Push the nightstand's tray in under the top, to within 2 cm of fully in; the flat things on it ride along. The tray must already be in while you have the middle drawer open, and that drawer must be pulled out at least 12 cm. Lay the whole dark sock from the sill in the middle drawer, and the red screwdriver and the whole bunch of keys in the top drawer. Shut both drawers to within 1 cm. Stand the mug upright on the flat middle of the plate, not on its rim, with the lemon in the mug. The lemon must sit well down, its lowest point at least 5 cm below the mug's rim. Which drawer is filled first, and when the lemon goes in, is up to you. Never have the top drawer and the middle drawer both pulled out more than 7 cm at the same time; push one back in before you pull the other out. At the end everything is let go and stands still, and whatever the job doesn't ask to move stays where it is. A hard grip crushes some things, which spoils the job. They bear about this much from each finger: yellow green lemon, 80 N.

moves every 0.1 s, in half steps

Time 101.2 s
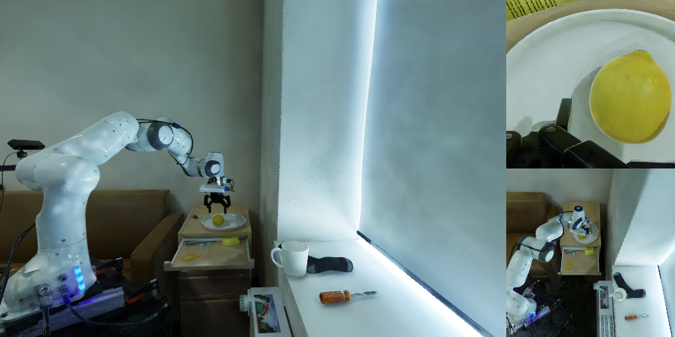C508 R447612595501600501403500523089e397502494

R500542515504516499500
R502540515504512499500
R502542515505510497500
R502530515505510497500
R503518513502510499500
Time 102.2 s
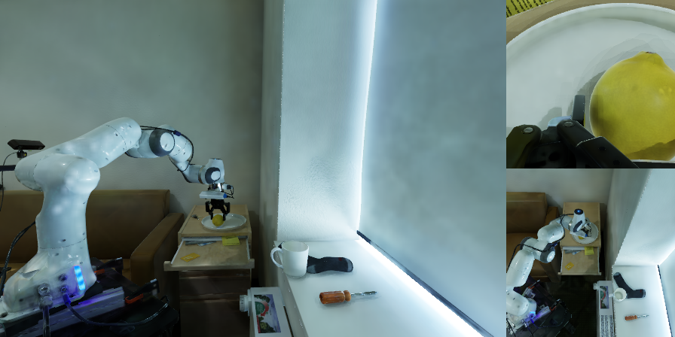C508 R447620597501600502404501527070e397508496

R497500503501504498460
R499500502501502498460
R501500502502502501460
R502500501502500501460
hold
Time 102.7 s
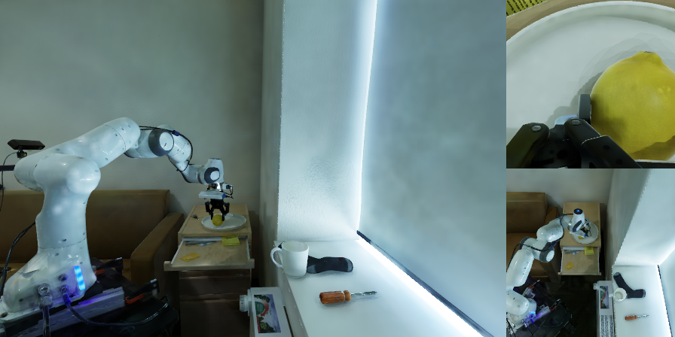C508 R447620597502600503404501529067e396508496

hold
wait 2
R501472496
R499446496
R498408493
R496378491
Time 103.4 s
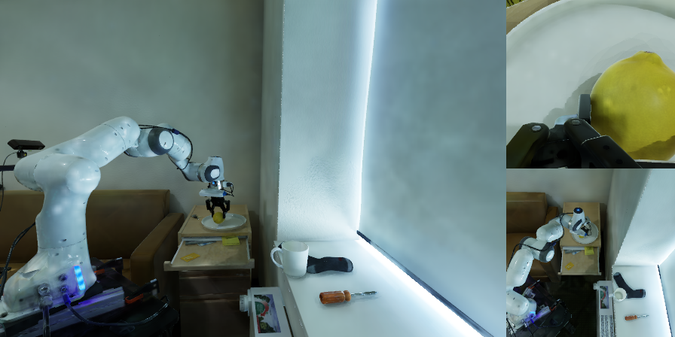C508 R448615599503600505404501529067e396506495

R491370481
R487378473493500502490
R485416471493498502490
R485452471493498502490
R487482473493498502490
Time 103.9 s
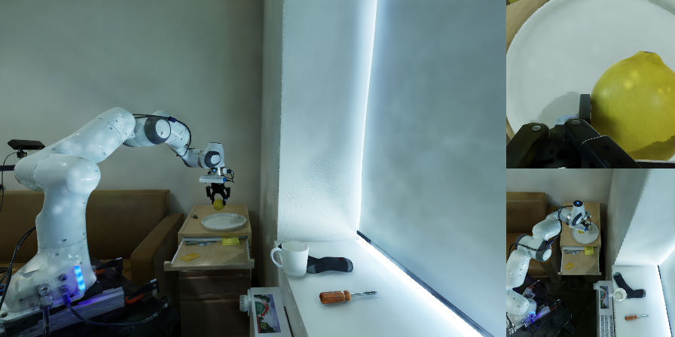C508 R448598599502600506404500530067e395496493

R486496475493498502490
R487496478494498500490
R488492482494498500490
R492486485
R495484488
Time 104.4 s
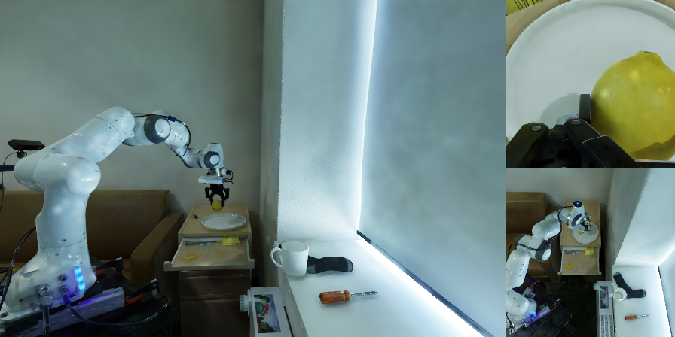C508 R447598597501600504404500529067e395495492

R499488489
R502494492
R504500495
R502504499
R502506501
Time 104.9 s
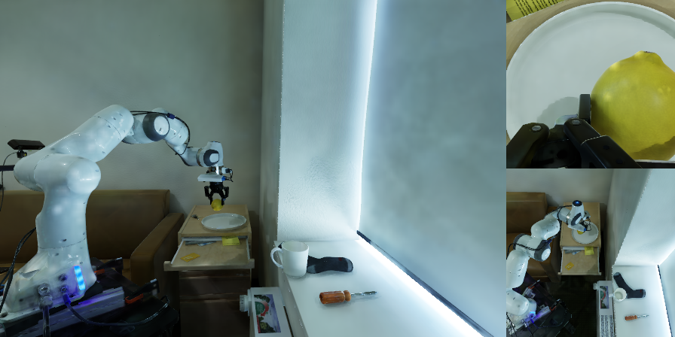C508 R447597596502600503404501529067e394493492

R501504502
R503502505
R503502505
R503502505
R503502505
R503502505
R503502505
R515492475502506501490
R527484445502514501490
R547470397502524501490
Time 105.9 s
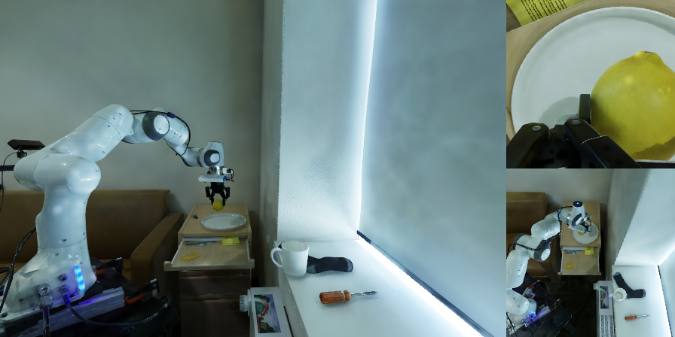C508 R450597593503600502405502531067e395491490

R554454355501534502490
R556442327503538505490
R551434315505542505490
R545436313507542506490
R542442317507542506490
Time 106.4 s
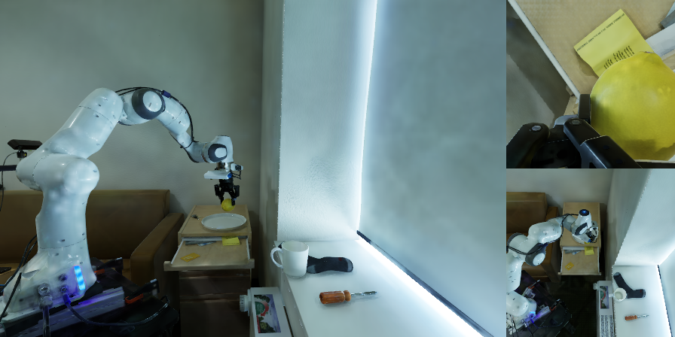C508 R466588564505600500414505550067e396474477

R545450321507542506490
R549456329509542505490
R559460336510542503490
R564464341510542503490
R571466347510540501490
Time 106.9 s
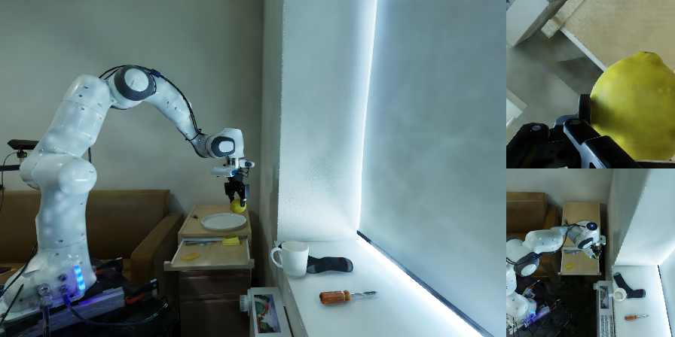C508 R482580530505600499428504569067e396462463

R578468353510540501490
R585472357511538499490
R589474363511538499490
R595478366511536497490
R598478369511534497490
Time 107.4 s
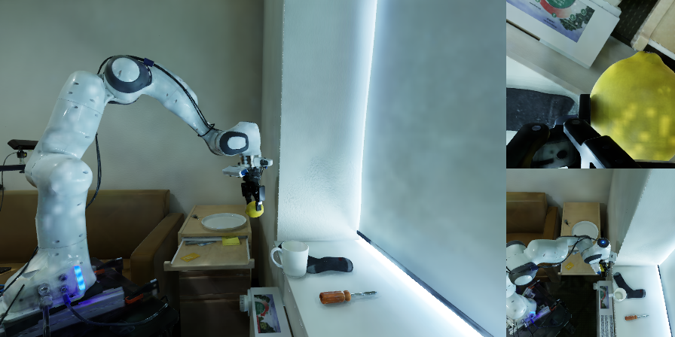C508 R502576501507600499447504584067e400459453

R604480371511532497490
R610478372511530497490
R612484379511526497490
R612494386509522496490
R602510399506514500490
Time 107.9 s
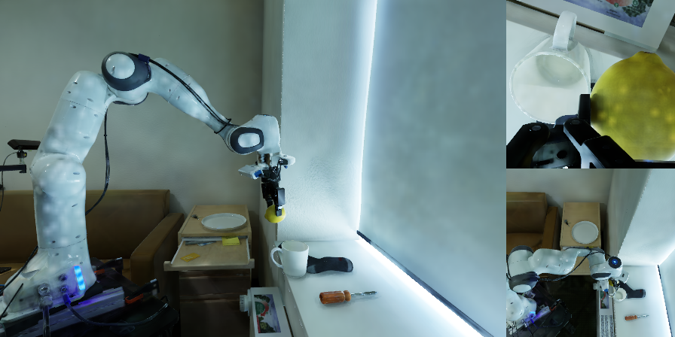C508 R521572473510599502464502593067e407460448

R595524412504510501490
R586532428
R579534439
R557526466
R536518489
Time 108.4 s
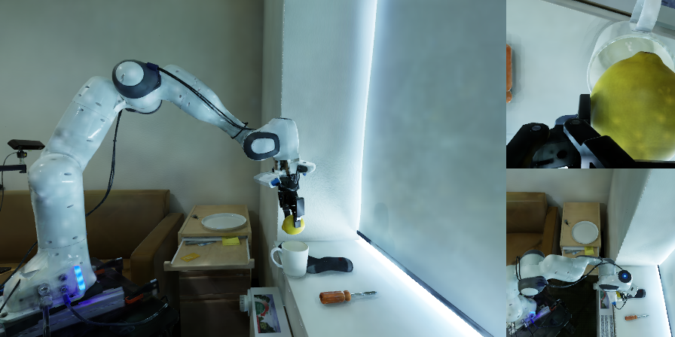C508 R533576457511599500468503595067e415466447

R520508510506498502490
R509502519508498502490
R505500518508498502490
R505500514508498502490
R506500508
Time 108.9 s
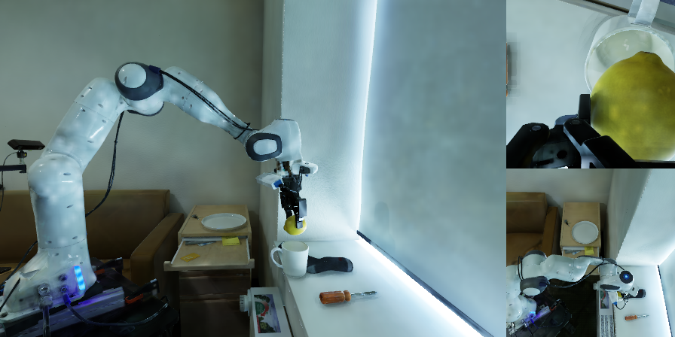C508 R534576459510599502467501594067e417468447

R505502504
R504504499
R504504499
hold
hold
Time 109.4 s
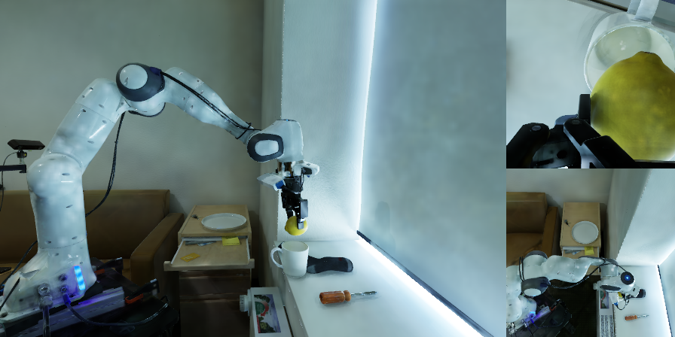C508 R535577459510599503466500594067e418469447

hold
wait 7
R496524501
R495548503
R495568505
R497578503
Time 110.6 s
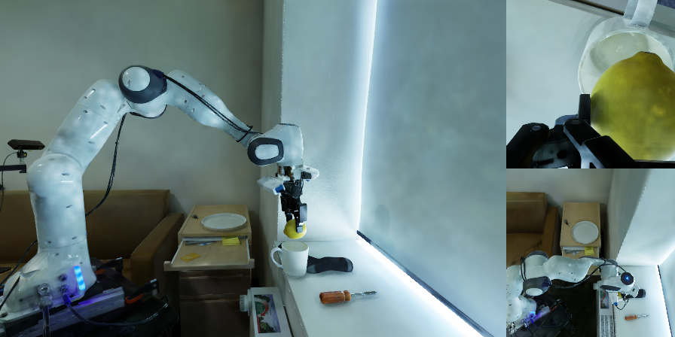C508 R534582460508600504467499594067e419470448

R502572501
R503560497
R503546497
R503538497
R502536499
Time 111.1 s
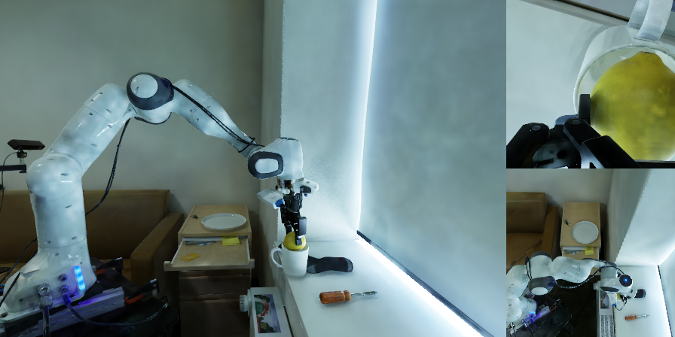C508 R534592460508600503467500594067e422474449

R502538499
R502530499
R501522496
R501512496499500496514
R501506498499500496508
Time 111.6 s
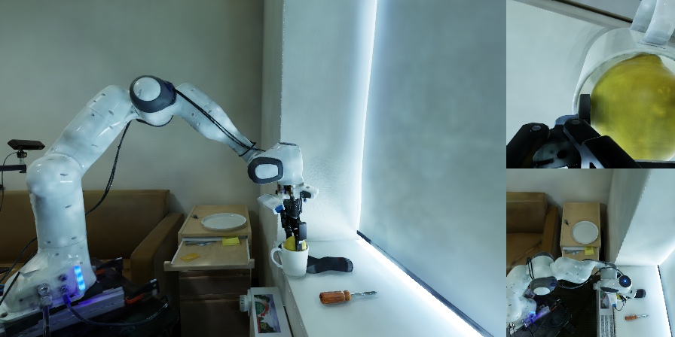C508 R535595460508600503467500594068e424476450

R501504498499498496508
R501504498
R498506499
R494506498
R494504498
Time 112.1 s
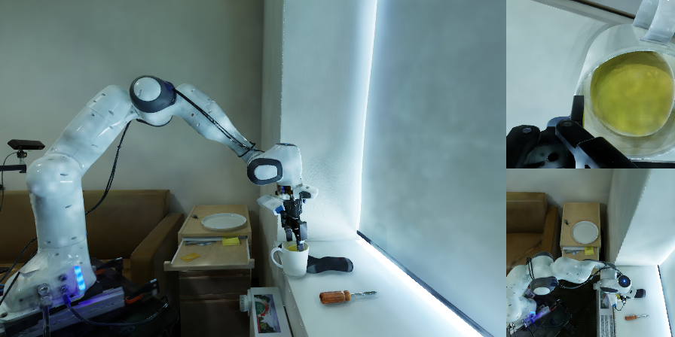C508 R535596460510599503466501594074e424476450

R494502498
R496500499
R496498499
R496498499
R496498499
R496498499
R496478501
R496456501
R490452522504500495460
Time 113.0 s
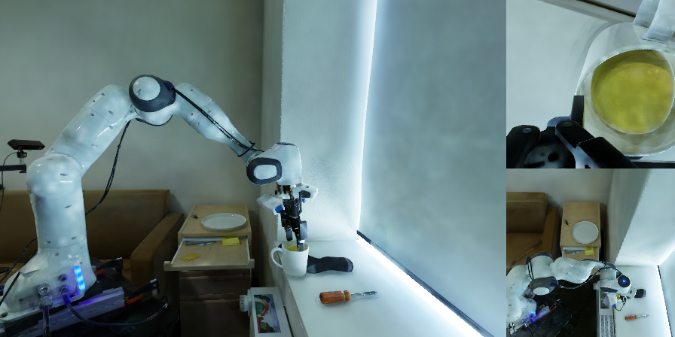C508 R536594460511599504466500594074e423475450

R483452541505500491460
R476470558504500486460
R473488567505502483460
R478498550504504486474
R486502527502506492484
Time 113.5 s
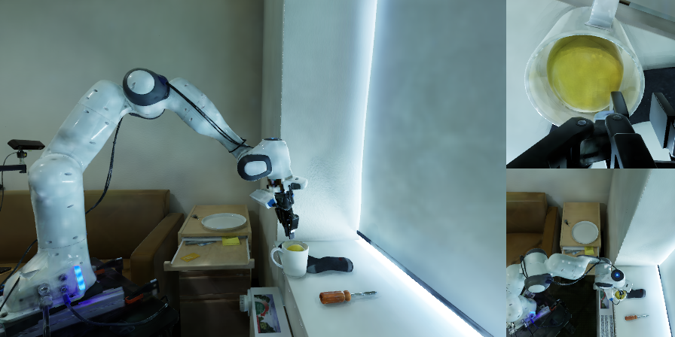C508 R532591470519598507463501593021e418470451

R496498507503508497494
R504492499502508499500
R507490498502508499500
R506490500502508499500
R506492500502508499500
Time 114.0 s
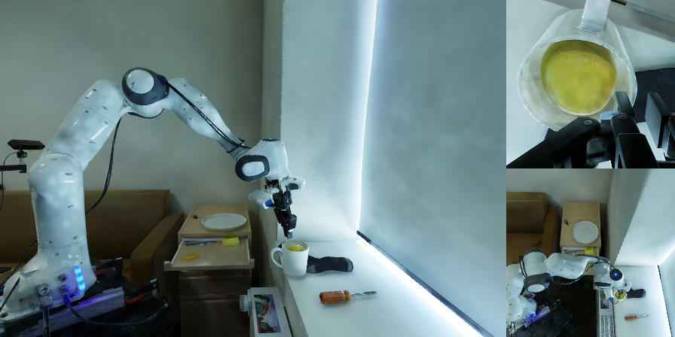C508 R531590470519598507465501594018e417470451

R504494499
hold
hold
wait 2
R501514502
R501526502
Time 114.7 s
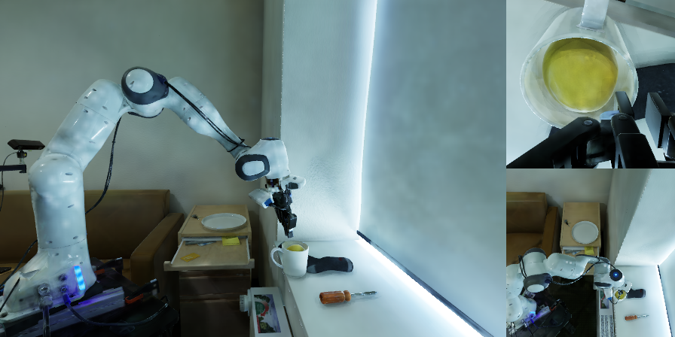C508 R532590470520598507467500594018e417470451

R501536502
R503546505
R504546507
R506544508
R506538508
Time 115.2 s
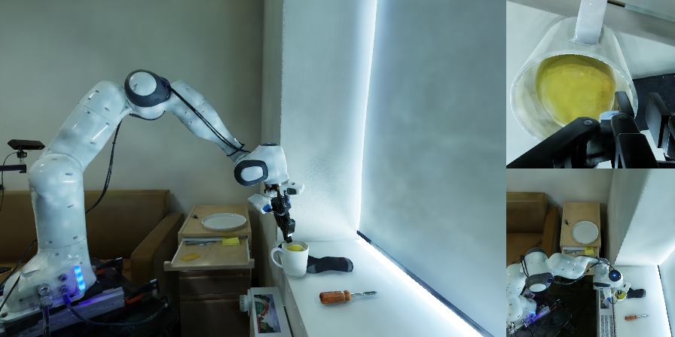C508 R531595471520598507468500595018e418471452

R508532508
R508524508
R509518507
R509514505500496500482
R509514505500496500482
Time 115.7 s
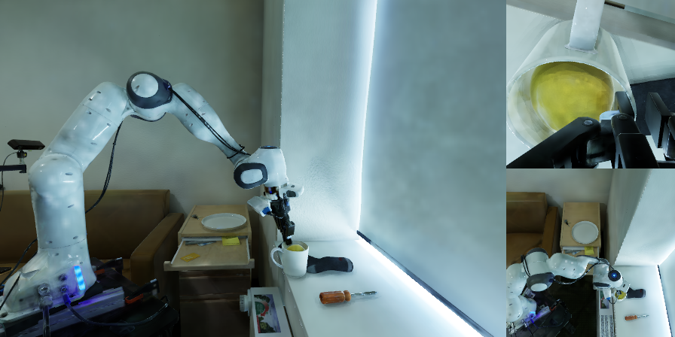C508 R531597471520598507468500595012e419472453

R509514505500496500482
R507514504499496502495
R507514504499496502495
R507514504498496501495
R505514504
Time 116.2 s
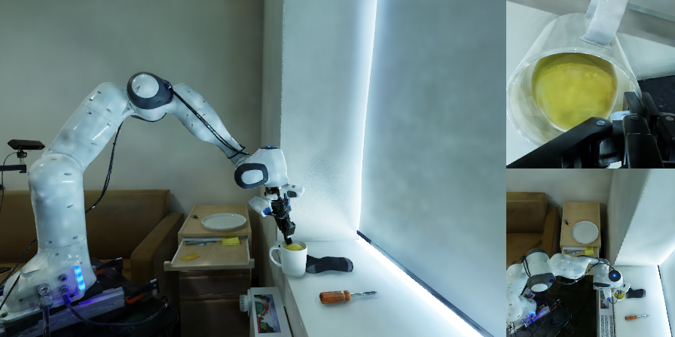C508 R531597471520598507468500595006e419473452

R503512503
R502512501
R500512500
R500512500
R498512499
R498486499
R498460499
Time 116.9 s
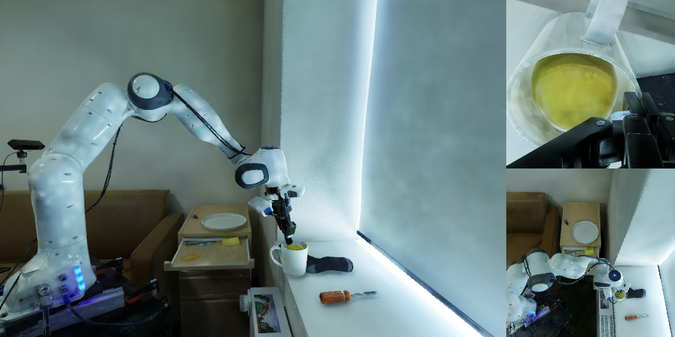C508 R532597472520598507467500594006e419473453

R498436499
R499412498
R501416496
R498424493
R492438492
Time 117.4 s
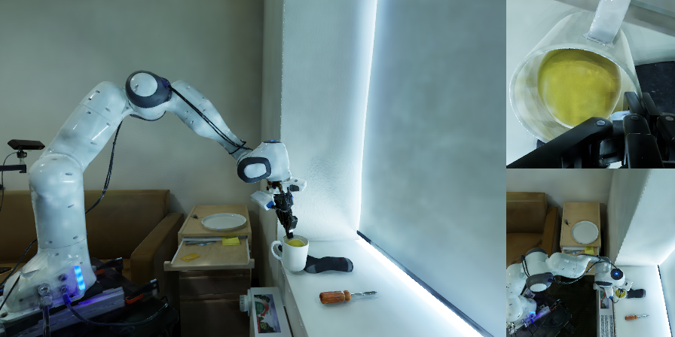C508 R533592473519598508466499594005e418471452

R491450489
R491456489
R490462491
R491470495
R490484497
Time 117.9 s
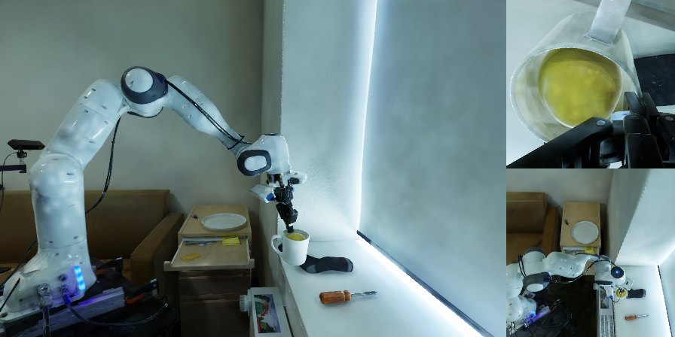C508 R532586472520598506466501594005e416469451

R490498497
R494506498
R498508499
R504506501
R508502502
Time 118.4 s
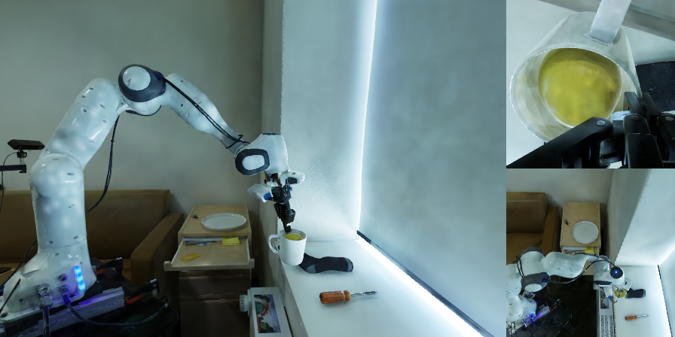C508 R530586471518598506466500594005e415468451

R510500503
R510500501
R510500501
R510500503
R508502502
R506502502
R506502502
R506502502
R473500515500492500495
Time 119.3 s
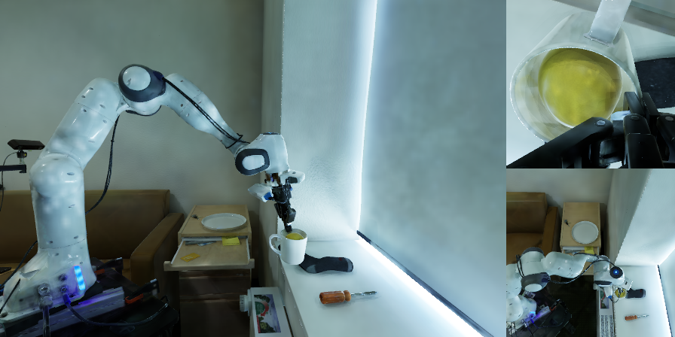C508 R531585472519598506466501594005e414467451

R442498530500486500495
R393496550502476501495
R348488562502468501495
R317480570504460501495
R302472572504458501495
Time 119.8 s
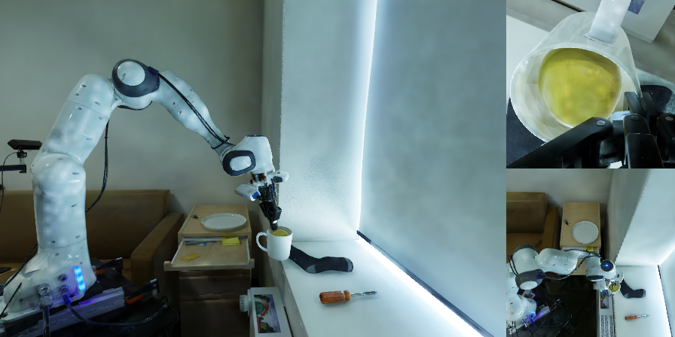C508 R515587483519598507454503589005e407462451

R304470579506456502495
R311472583504458501495
R327478594504458501495
R341484602502462501495
R359490615502466501495
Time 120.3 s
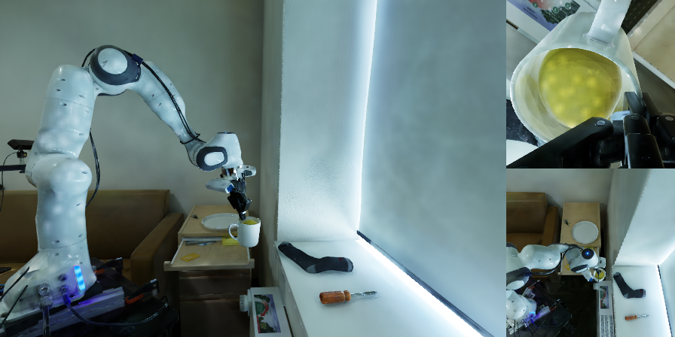C508 R486584503516598512433502574005e393454447

R372494625501468498495
R393498634501472498495
R406500640501474498495
R424506647499476498495
R443512654497478495495
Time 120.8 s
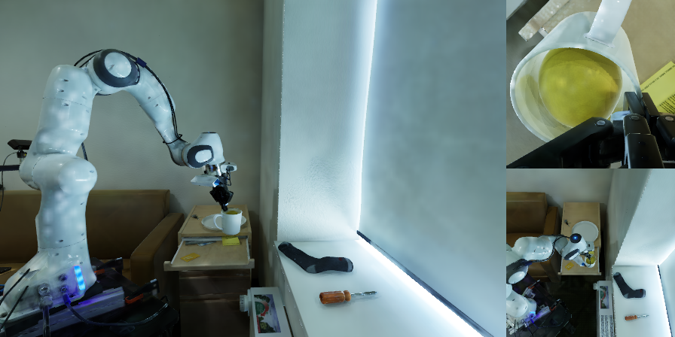C508 R465583531516598516420503560005e388454453

R456520662497478495495
R459526665495480496495
R460528667494480498495
R460526667492480498495
R460522667492480498495
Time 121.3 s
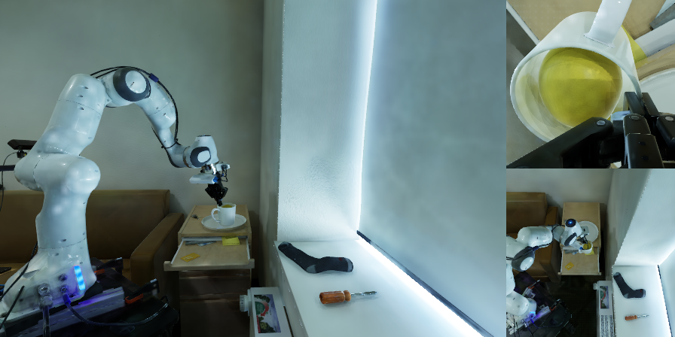C508 R455586562517597517413506548005e388463468

R460522669492480498495
R462522670492480498495
R462524670494480498495
R472528654494484498495
R481532638494490498495
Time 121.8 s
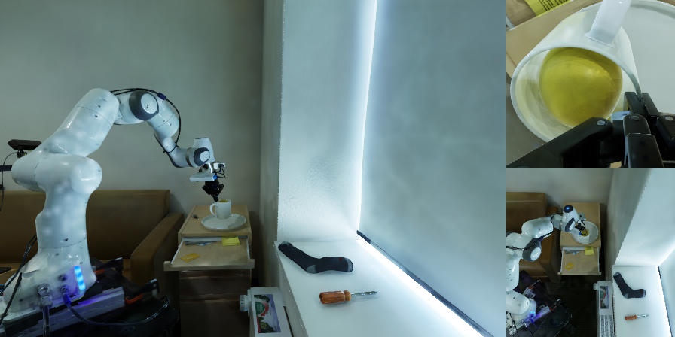C508 R446589592516597518408509537005e388477484

R491536618494494498495
R495536609
R500536599
R501536596
R502526569
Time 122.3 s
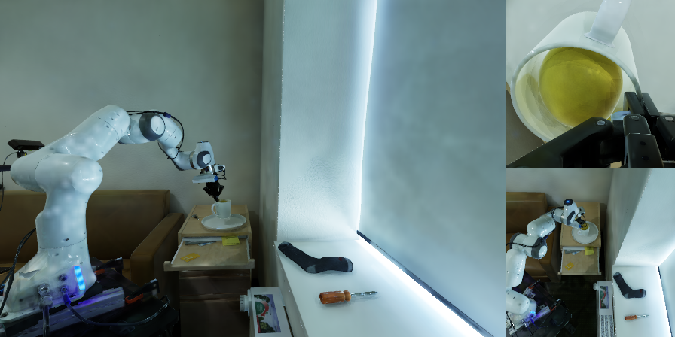C508 R444595611517597517407511535005e389494494

R503518542
R503510519
R501502504
R501496498
R501496496
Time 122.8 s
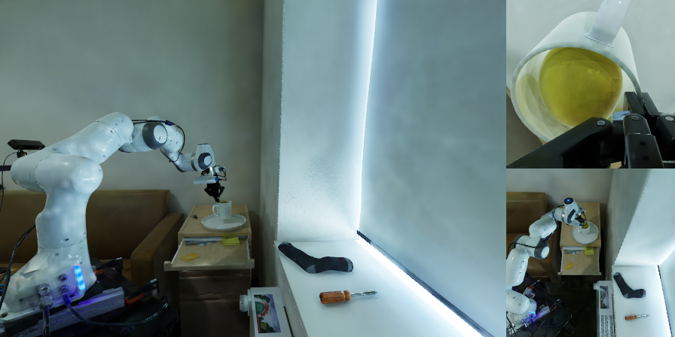C508 R444597615518597517407511535005e390502497

R501498496
hold
R500506500
R498506501
R498506501
